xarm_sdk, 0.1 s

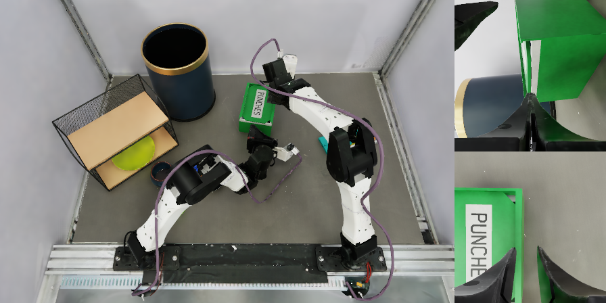R 527 -122 127, 73 -15 -67, -20 -98 0, 26. L 426 -35 82, 98 -18 -11, -11 2 -99, 0. Camera -157 31 965, 48 3 -87, 1 -100 -3
right.set_servo_cartesian([527.0, -121.9, 127.3, 179.9, -47.8, -11.2])
right.set_gripper_position(255)
left.set_servo_cartesian([425.9, -34.7, 81.9, -96.6, -0.3, -100.7])
left.set_gripper_position(0)

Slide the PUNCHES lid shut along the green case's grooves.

right.set_servo_cartesian([534.6, -113.7, 125.5, 180.5, -50.1, -12.2])
right.set_gripper_position(257)
left.set_servo_cartesian([425.9, -34.7, 82.0, -96.5, -0.3, -100.7])
